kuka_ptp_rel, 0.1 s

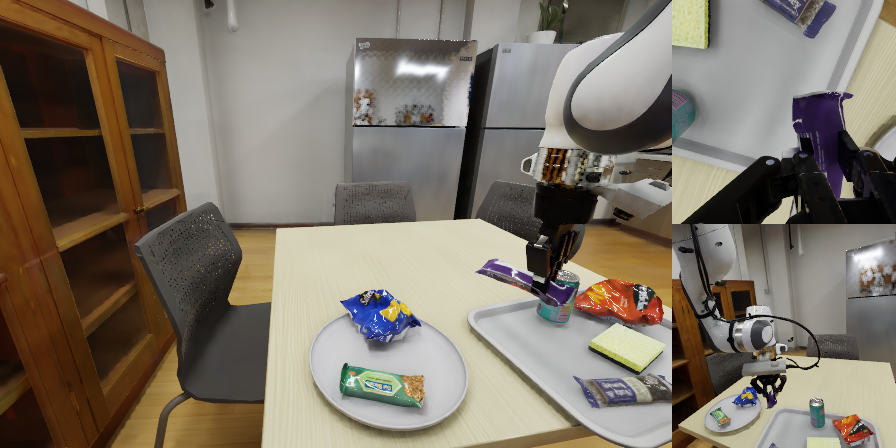R joints -38 16 25 -138 -17 152 -17, 482 -94 151, -1 0 -100, -28 96 0, 23. Camera 196 364 394, 90 -31 -32, -33 -95 0

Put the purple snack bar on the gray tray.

PTP_REL {A1 1.97, A2 3.85, A3 -3.09, A4 1.26, A5 -2.71, A6 2.61, A7 3.40}
GRIP(0.2)
